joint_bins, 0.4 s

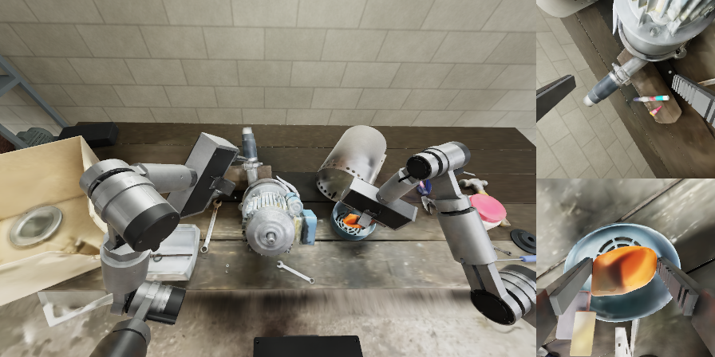R joints 158 -112 -96 -49 -4 113 -127, 474 -81 99, 9 3 -100, 53 84 7, 58. L joints -131 -80 111 -125 -31 113 86, 522 282 276, 58 -33 -74, -55 52 -66, 92. Camera 204 208 701, 59 -2 -81, -1 -100 2

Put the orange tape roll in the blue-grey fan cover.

118 125 136 130 115 117 122 48 128 128 128 128 128 128 128 254
